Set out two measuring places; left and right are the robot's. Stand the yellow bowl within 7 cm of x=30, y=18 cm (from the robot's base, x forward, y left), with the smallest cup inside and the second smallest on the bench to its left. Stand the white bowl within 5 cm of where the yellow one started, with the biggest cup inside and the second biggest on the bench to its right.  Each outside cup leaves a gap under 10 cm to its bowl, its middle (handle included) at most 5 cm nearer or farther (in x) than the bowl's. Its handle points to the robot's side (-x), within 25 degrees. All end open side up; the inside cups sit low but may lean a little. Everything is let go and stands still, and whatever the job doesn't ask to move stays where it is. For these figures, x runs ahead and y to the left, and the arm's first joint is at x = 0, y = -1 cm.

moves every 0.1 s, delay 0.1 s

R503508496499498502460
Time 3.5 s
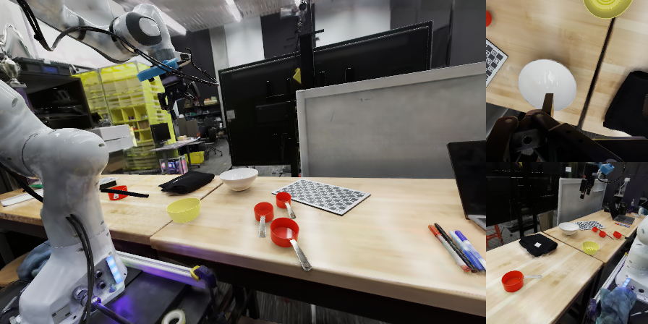C513 R447505444517598511404514522089e382440329

R505517492499497503460
R508527486498494506460
R511534484498493507465
R512538484499491508474
R511540485500491509483
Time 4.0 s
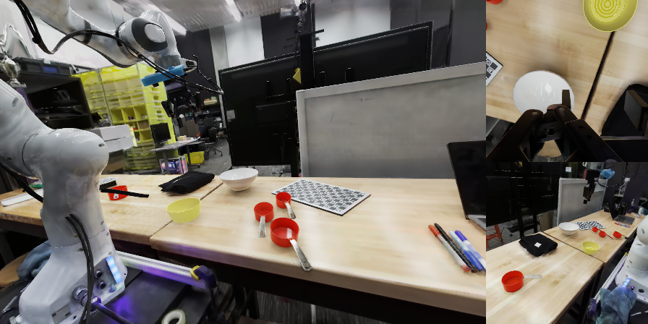C513 R449511440513599508402511518059e383440329

R509540486500491509493
R507540487500491509500
R505539489500491509500
R504540490500491509500
R504540491500491509500
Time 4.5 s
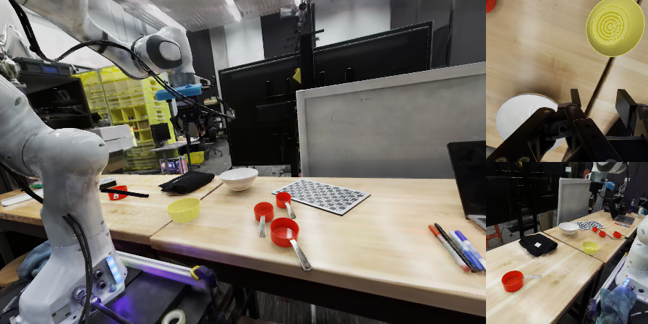C513 R454528432501600504400501507042e387439331

R504541491500491509500
R504541492500491510500
R503542493500491510500
R502542494500491509500
R501541495500492508500
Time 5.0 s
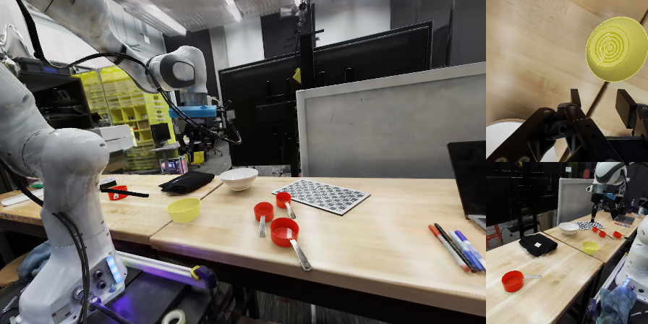C513 R455542426491600501400491498042e392437335

R501530499500494506500
R500526501500495506500
R499522503501495505500
R499520503501496505500
R499518503502496504500
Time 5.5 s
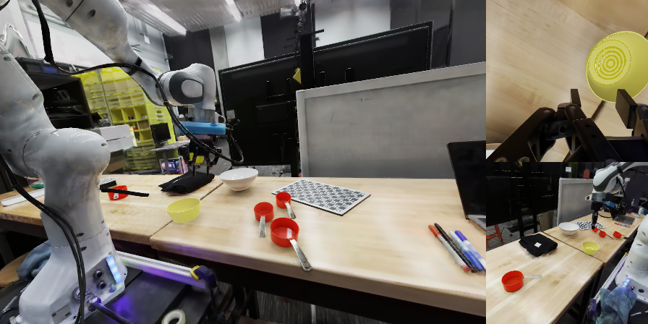C513 R455555423482598497402482490042e398435343

R500514503502497503500
R500512504502498503500
R499510504502498503500
R498510505502498503500
R499510505502498503500
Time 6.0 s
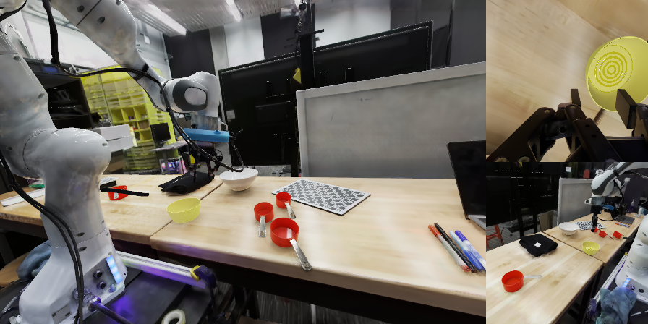C513 R455560422479598495403479487042e400435348

R499510505502498502500
R500508505
R500505505
R500502505
R500501505503500501500
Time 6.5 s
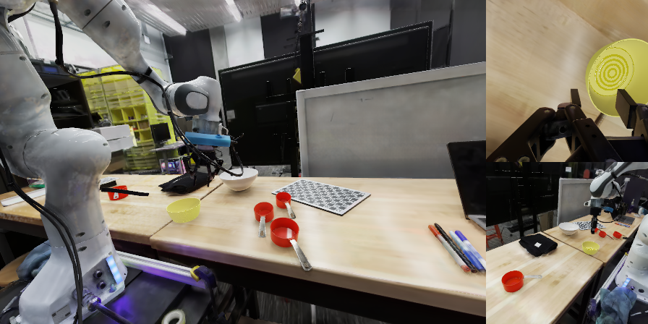C513 R454563422478597494404477485042e401434350

R500500505503500501500
R500500505503500501500
R500500504
R500500503
hold
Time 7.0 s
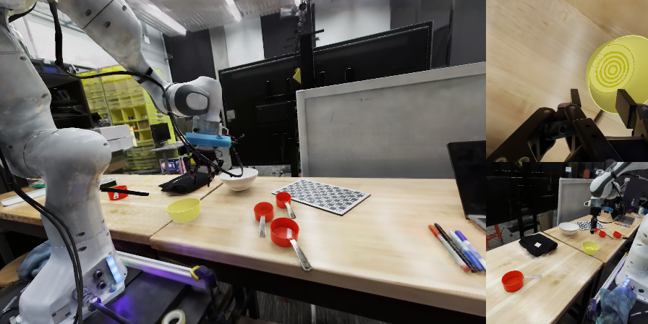C513 R454563423477597496404477485042e402434350

hold
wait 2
R498511499
R495521498
R492533497
R490542496
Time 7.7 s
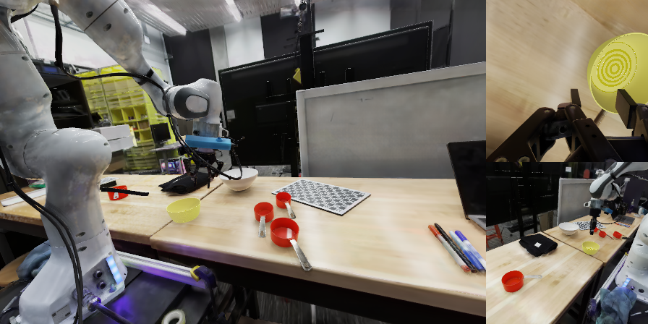C513 R453566424477597497404477485042e403434352

R491540496
R492536497
R495528498
R496522499
R498515499
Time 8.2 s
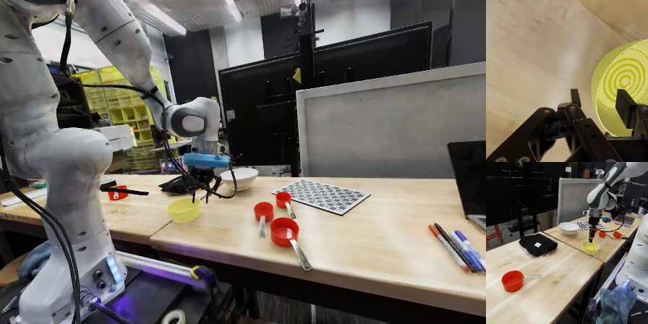C513 R450579423477597497404477485042e406434361

R498509499
R499505499
R499502500
R498501500500500500460
R498500500500500500460
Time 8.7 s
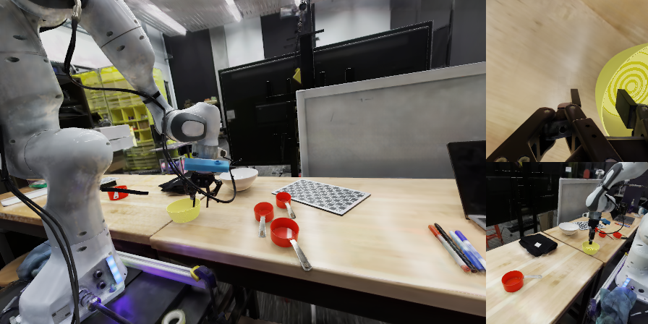C513 R450582423477597496404477485041e407434364

R498501500500500500460
R498501500500500500470
R499501500500500500478
R499500500500500500488
R500493500500500500494
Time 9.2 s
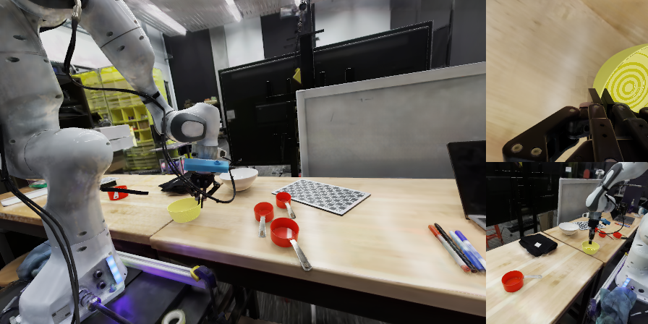C513 R450582423477597496404477485006e407434364

R500486500500500500494
R500472500500500500494
R499459500
R499452498
R500450497
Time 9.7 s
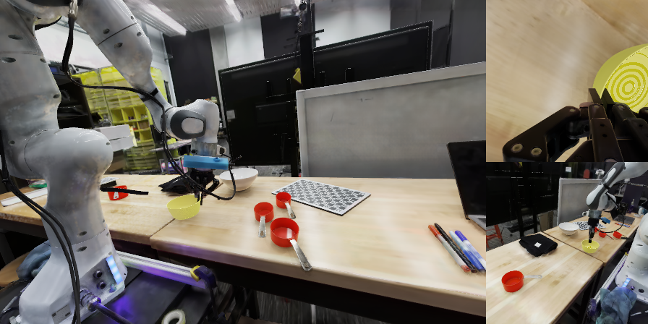C513 R449578424477597497404477484006e406434361

R501462494
R502474492
R502484491497501499494
R502490491496501499494
R502492491496501499494
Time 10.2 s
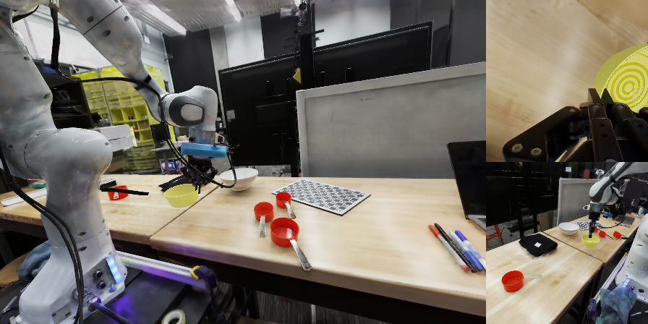C513 R449569425476597499404476484006e403434351

R502492493497500500494
R502493496
R502495498
R502497500
hold
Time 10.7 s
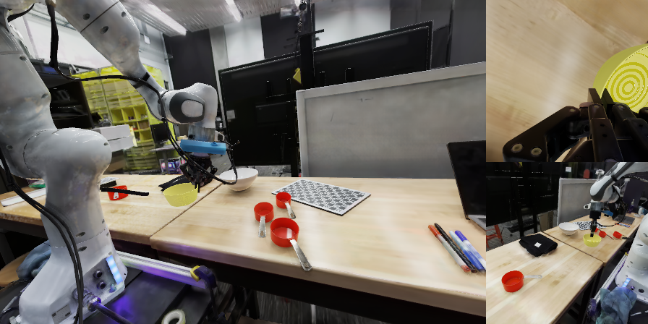C513 R450567423476597496404476485006e402434350

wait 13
R491502505
R482502509
R470502514
R460503517
R454503518
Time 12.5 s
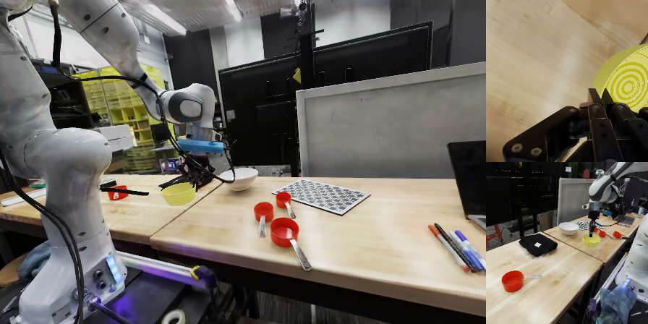C513 R446567425477597494404476483006e401434350

R451502519502503500494
R452501520504503500494
R452501520505503500494
R452501520505503500494
R453501519505503500494
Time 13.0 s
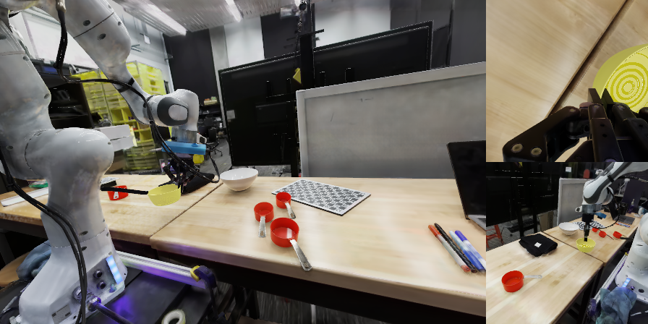C513 R432569431477597491404476483006e400434351

R453501519505504500494
R453501519505504500494
R454501519505504500494
R454501519504503500494
R455502518504503500494
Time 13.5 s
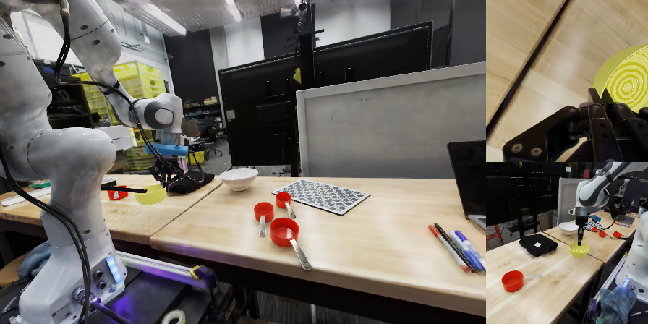C513 R414569439477597492404476483006e399434352

R456504518504503500494
R457508518503503500494
R460512517503504500494
R472512513502504500494
R478516511502503500494
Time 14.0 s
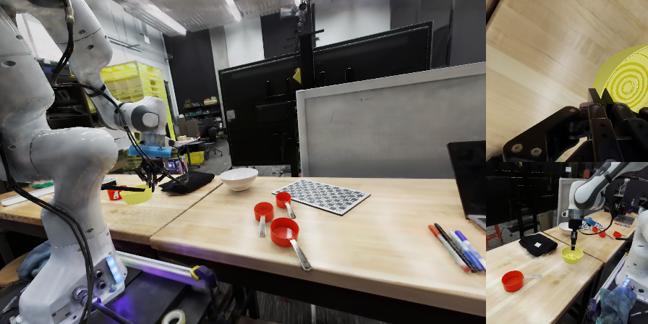C513 R398570445478597493404477483006e398434355

R483518510502503501494
R484518511502503501494
R487516510502503500494
R492515509502503500494
R495514508503503500494
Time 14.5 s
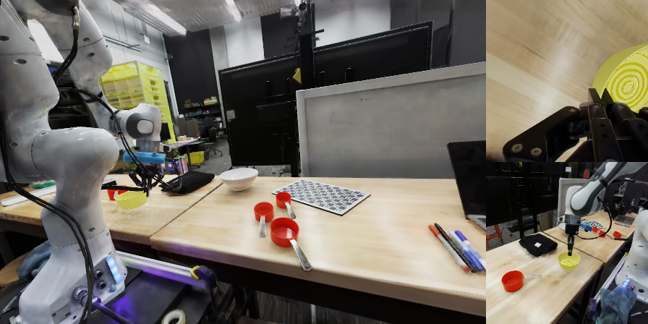C513 R391575447478597493404477483006e397433362

R497513507503503500494
R498512506503503500494
R499512505503502500494
R500512505503502501494
R500512504
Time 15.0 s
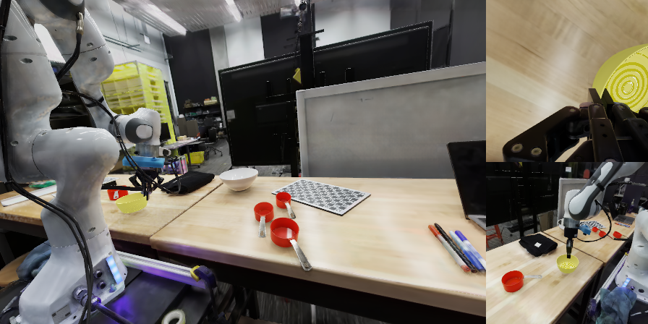C513 R390579448478597493404477485006e397434366

R500509504
R501507504
R501504504
R501502505
R501502505503501500494
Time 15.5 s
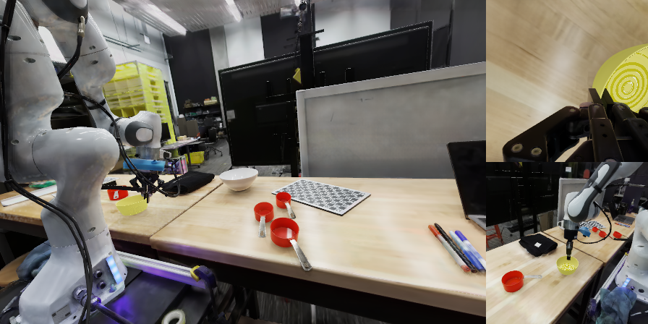C513 R390581447477597493404476485006e397434369

R501501505503501500494
R501502503502501500520
R501502501501500500520
R501502499501500500519
R500501498500500500511
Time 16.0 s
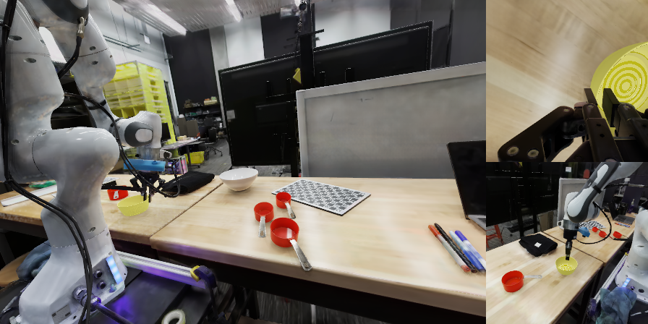C513 R390581449477597496404477485019e396434369

R500501498
R500500498
R500500498
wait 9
R503489500
R505480500
R508463501500501498500
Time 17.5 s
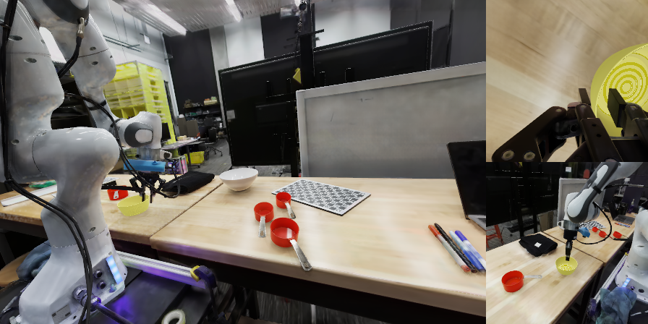C513 R390581449477597496404477485026e397434368

R511449500500502496500
R518444502500503493500
R524446504500504490500
R532457506499505488516
R538467509498505487516
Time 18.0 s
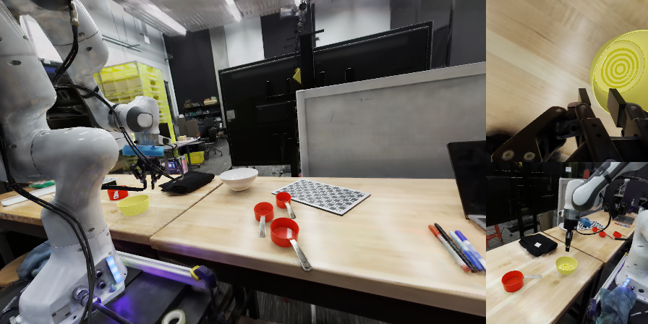C513 R395567451483599499402483486027e397433356

R543478511497505487514
R546485513497505487505
R547490515497506486500
R548495516496506486500
R548498518496506486500
